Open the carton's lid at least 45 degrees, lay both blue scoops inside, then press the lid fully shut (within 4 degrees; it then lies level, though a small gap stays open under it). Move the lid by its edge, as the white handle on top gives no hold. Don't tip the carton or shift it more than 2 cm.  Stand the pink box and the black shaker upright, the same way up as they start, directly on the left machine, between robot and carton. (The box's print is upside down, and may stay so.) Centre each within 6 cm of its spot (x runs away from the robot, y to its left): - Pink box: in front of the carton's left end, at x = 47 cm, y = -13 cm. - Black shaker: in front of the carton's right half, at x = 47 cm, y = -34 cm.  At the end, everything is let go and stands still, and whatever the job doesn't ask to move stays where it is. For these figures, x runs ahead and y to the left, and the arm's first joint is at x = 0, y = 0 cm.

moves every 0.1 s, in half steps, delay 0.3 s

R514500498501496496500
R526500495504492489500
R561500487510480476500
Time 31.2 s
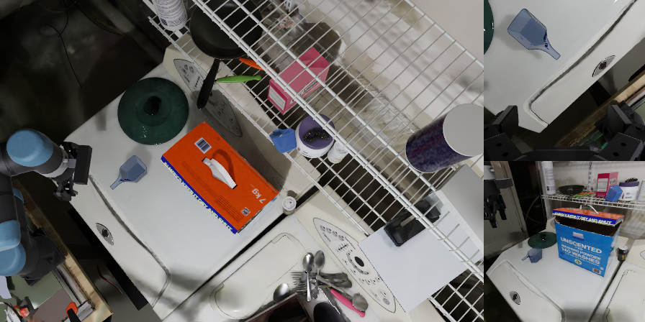C577 R389790308498600498493498400085

R584502481514472465500
R613502474518462454500
R621502472521460449500
R629502471523456445500
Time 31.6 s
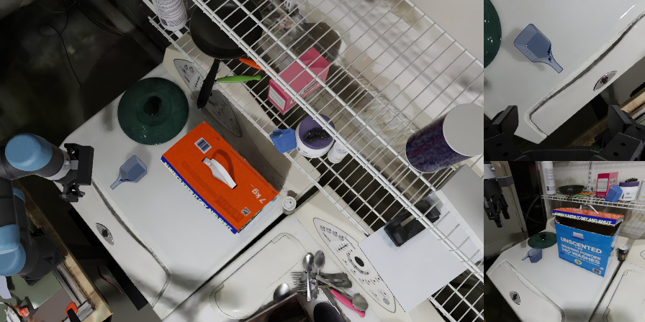C577 R396789306507600502501502400085

R629502471523456445500
R627502471520456444500
R627502471523456445500
R621504474521456447500
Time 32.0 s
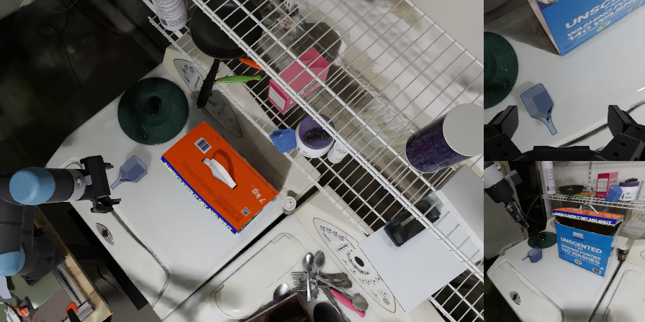C577 R419789302536591520528510405085

R617504475520458452500
R598506478517468458500
R582506479514474467500
R552506487511482480500
